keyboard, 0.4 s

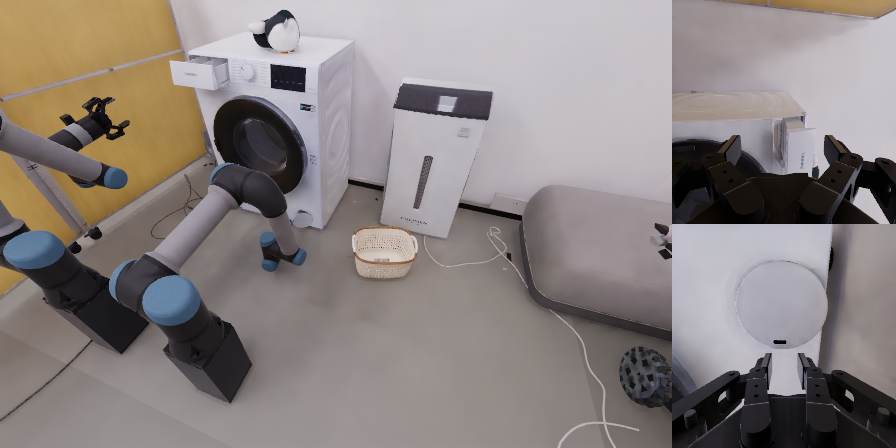R -253 1059 1137, 21 0 98, 0 100 0, 28. L -824 432 1099, 41 -14 90, -6 -99 -13, 85. Camera 1142, 0 68 73, 100 0 0

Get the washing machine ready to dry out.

R> d13 r1 s7
